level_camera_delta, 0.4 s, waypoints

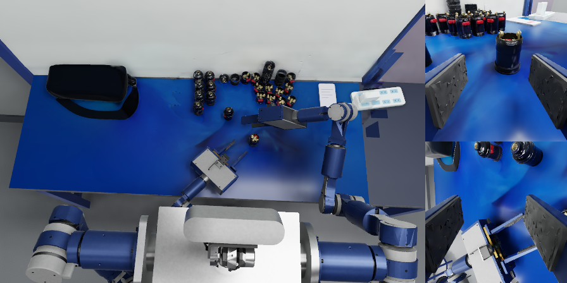R 139 1128 430, -73 67 15, 68 73 9, 53. L 107 1255 371, 69 22 69, 71 -1 -71, 55. Camera 1297, 1 95 30, 100 -1 0

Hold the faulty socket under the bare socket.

R500500500500500500501 L512501498500501500499
